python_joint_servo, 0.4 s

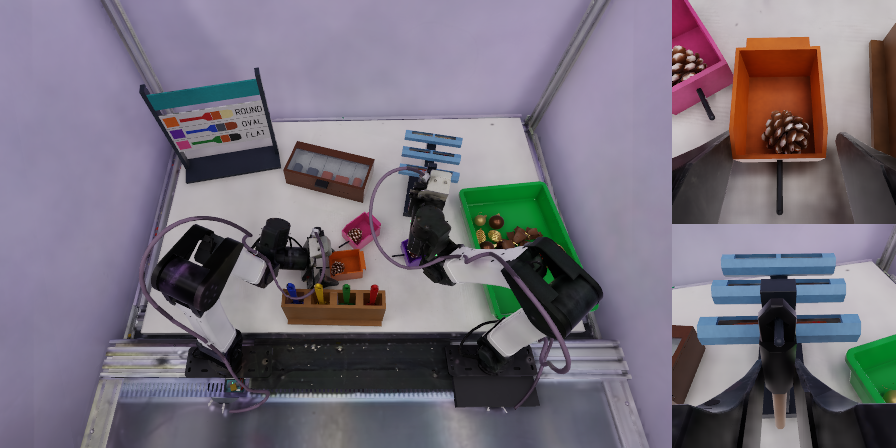R joints 38 89 31 57 51 0, 380 -174 182, 98 -22 -3, -22 -98 0, 22. L joints -25 99 24 38 54 31, 234 58 34, 9 -93 -36, -100 -10 1, 81. Camera -157 29 973, 48 2 -88, 0 -100 -3
right.servo_j([0.661, 1.547, 0.547, 0.995, 0.889, -0.003])
right.gripper.move(0.022)
left.servo_j([-0.436, 1.732, 0.419, 0.662, 0.938, 0.547])
left.gripper.move(0.081)

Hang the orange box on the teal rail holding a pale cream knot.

right.servo_j([0.661, 1.544, 0.548, 0.987, 0.889, -0.003])
right.gripper.move(0.000)
left.servo_j([-0.473, 1.787, 0.431, 0.762, 0.897, 0.492])
left.gripper.move(0.082)
